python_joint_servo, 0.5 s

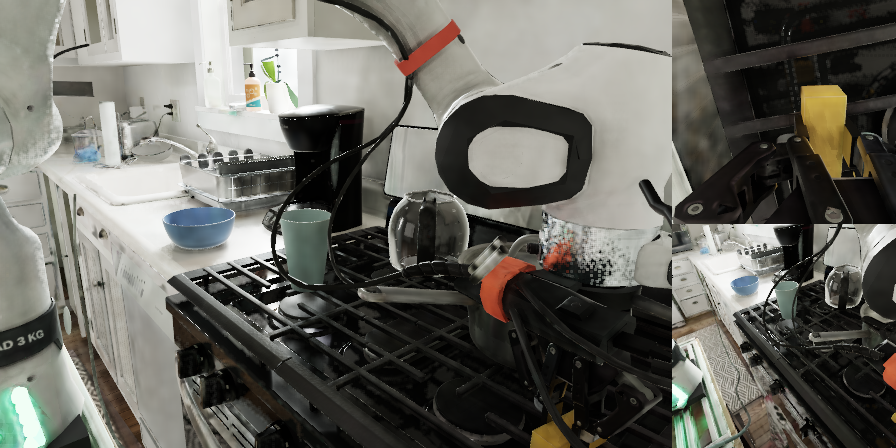R joints -39 25 -9 -117 7 143 -43, 399 -441 56, 0 0 -100, 17 99 0, 28. Camera -10 -605 379, 60 75 -28, 78 -63 0
arm.servo_j([-0.673, 0.439, -0.164, -2.050, 0.128, 2.489, -0.746])
arm.gripper.move(0.028)

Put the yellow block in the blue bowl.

arm.servo_j([-0.681, 0.213, -0.190, -2.067, 0.063, 2.285, -0.732])
arm.gripper.move(0.000)
